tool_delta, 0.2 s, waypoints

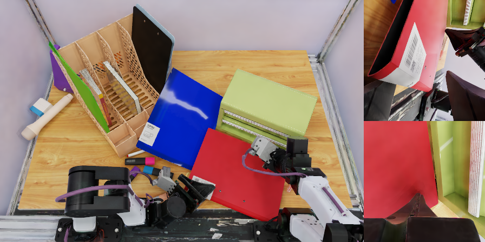R 325 947 396, -15 79 60, 53 -44 72, 0. L 71 929 287, 63 35 69, 32 -93 18, 66. Camera 972, -1 86 51, 100 1 0

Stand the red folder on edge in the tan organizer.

R496492500504498501500 L493510512497499499500
